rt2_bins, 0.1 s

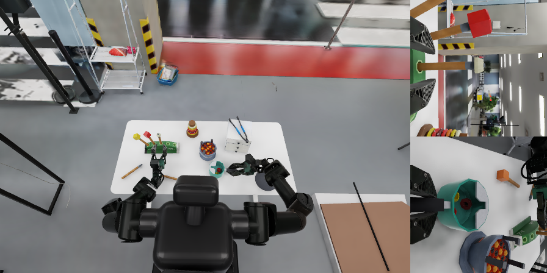R 423 -199 53, 11 81 -58, 99 -14 -1, 20. L 575 261 103, 100 5 2, 5 -100 0, 40. Camera -169 -22 1339, 55 -1 -83, 1 -100 2

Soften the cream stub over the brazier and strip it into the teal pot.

0 128 128 128 128 128 128 255 131 128 128 128 128 128 147
